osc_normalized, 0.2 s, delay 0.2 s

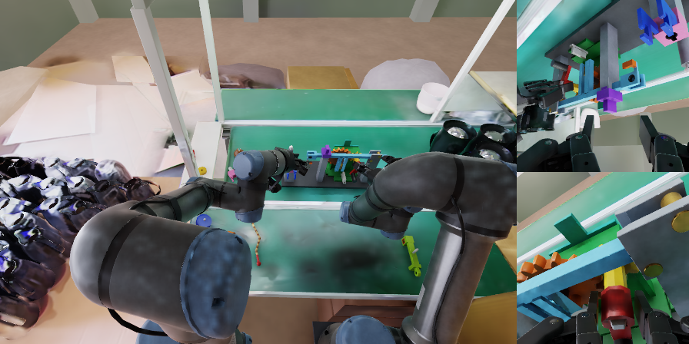R 637 -391 113, 87 24 -43, -1 -86 -50, 34. L 530 -129 258, 59 -57 -57, 70 72 1, 42. Camera -85 -1 914, 65 2 -76, 3 -100 -1

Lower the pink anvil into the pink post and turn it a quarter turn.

[-0.068, -0.017, 0.034, 0.000, 0.000, 0.000, 0.23, 0.000, 0.000, 0.000, 0.000, 0.000, 0.000, 0.03]
